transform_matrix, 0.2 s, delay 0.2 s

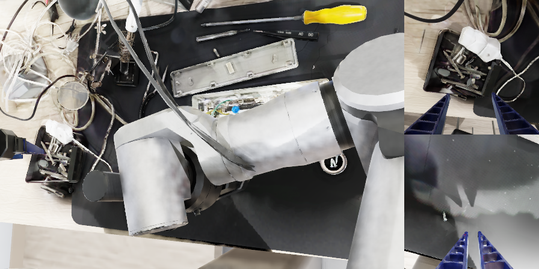R 156 -3 46, 0 0 -100, 40 -92 0, 15. L 206 434 109, 0 -1 -100, 18 -98 1, 59. Camera 179 -209 696, 10 38 -92, 3 -92 -38
right matrix: 0.917 0.398 -0.002 0.156 0.398 -0.917 -0.002 -0.003 -0.002 0.001 -1.000 0.046; gripper: 0.015
left matrix: 0.984 0.180 0.003 0.206 0.180 -0.984 -0.008 0.434 0.001 0.008 -1.000 0.109; gripper: 0.059

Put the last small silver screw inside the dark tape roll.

right matrix: 0.883 0.468 0.005 0.148 0.468 -0.883 0.001 0.022 0.005 0.002 -1.000 0.045
left matrix: 0.984 0.179 0.002 0.206 0.179 -0.984 -0.008 0.434 0.001 0.009 -1.000 0.109; gripper: 0.060
